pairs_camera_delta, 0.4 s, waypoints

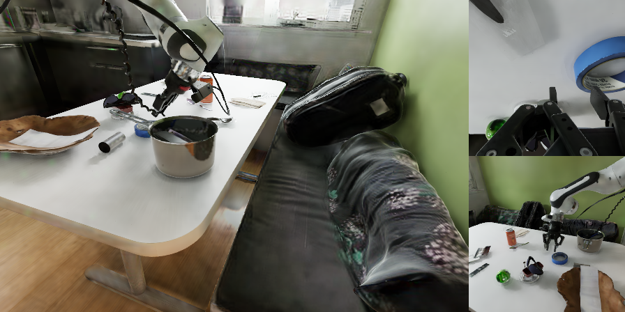R -267 -157 805, -62 61 49, -23 46 -86, 45. Camera 337, 6 -86 -50

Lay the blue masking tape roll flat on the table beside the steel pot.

position x=+19 y=-54 z=-46 rotation rx=-1.8 ry=-0.8 rz=+0.5 grip=+43
